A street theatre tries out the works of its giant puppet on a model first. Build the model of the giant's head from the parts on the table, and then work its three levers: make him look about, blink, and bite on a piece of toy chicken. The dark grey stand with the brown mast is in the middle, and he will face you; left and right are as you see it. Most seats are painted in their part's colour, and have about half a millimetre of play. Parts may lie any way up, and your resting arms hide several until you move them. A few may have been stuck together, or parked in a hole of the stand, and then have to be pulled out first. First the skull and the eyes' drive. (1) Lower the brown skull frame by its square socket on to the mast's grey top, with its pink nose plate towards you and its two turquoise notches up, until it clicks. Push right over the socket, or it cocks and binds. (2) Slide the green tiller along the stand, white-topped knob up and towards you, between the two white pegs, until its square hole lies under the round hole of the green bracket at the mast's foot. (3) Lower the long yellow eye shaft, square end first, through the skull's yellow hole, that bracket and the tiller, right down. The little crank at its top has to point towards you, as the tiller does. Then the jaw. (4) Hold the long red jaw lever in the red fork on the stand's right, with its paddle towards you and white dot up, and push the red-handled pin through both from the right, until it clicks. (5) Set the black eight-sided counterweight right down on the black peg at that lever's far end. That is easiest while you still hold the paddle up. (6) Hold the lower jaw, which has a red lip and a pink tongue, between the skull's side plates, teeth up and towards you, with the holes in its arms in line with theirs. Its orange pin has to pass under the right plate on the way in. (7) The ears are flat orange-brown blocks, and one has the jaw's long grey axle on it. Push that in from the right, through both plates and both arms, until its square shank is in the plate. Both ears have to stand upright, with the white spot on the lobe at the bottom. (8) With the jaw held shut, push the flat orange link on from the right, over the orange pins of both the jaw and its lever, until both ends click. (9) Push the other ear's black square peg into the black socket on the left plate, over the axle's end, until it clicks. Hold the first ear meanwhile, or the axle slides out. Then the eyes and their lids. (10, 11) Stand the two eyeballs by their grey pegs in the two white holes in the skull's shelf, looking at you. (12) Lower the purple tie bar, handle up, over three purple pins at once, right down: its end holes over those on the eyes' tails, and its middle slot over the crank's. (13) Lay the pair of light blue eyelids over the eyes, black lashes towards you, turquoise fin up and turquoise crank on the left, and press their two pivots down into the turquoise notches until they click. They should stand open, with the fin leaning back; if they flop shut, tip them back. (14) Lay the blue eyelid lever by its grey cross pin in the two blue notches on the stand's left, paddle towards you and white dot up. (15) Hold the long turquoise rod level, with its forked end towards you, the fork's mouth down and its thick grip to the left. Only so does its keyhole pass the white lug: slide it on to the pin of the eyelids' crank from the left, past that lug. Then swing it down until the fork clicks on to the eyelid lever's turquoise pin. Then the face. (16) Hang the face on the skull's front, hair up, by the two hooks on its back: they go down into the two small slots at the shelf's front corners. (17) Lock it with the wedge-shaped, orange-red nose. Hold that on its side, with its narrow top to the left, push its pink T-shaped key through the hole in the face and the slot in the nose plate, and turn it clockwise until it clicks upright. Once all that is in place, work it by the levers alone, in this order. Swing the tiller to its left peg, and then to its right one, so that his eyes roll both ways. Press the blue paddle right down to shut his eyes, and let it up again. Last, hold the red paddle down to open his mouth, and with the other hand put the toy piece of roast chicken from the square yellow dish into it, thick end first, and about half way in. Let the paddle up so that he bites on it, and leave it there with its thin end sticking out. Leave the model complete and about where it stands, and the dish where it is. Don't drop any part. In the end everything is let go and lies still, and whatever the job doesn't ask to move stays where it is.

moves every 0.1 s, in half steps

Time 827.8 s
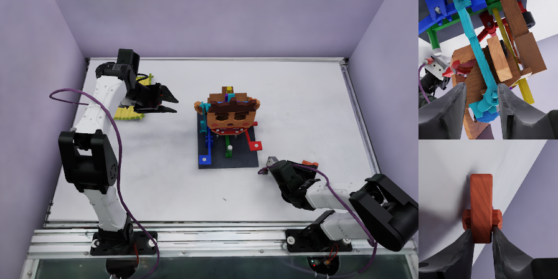C561 R589734354544552573513416553015 L470693390551583521513469594029

R505444485494502494490
R490428495501500497490
R477428502
R473438497504496492490
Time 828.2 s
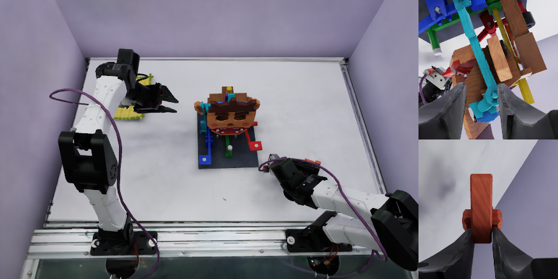C561 R588727353544555571514418555015 L470693390551583521513469594029

R479440488504498488490
R485436486506500487490
R491418482511502483490
R494404479515502482490
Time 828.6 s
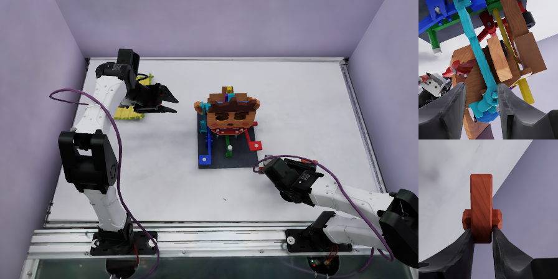C561 R583721351543555572510419557015 L470693390551583521513469594029

R484372474523496481490
R477344472527490480490
R467318474538480486490
R463306475543476491490
